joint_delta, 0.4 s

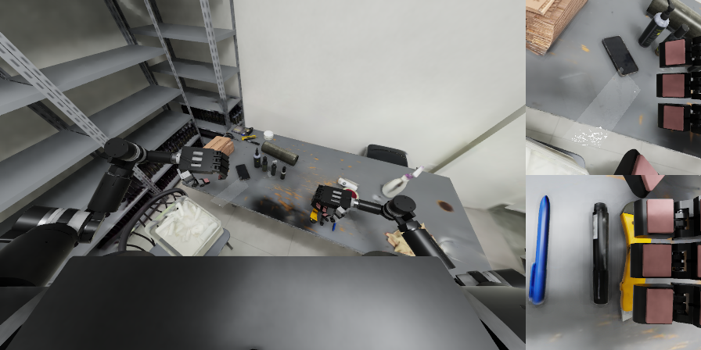R joints 116 -52 -113 -79 -64 -55 102, 449 -336 83, -47 75 -46, 85 25 -46, 10, tips -20 94 158, -30 99 129, -35 119 107, -33 137 81. L joints 31 60 122 76 62 74 77, 548 236 271, -59 -42 -69, -72 66 21, 52, tips -23 -98 157, -27 -151 165, -32 -172 141, -32 -191 113. Torso joints 10. Base. Camera 113 -3 867, 61 -1 -79, 0 -100 1

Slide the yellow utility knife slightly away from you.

R549443460541465516509499t499500500m501500500r500499499 L500500500500500500500499t500500500i500501500m500500500r500501500 B500500503
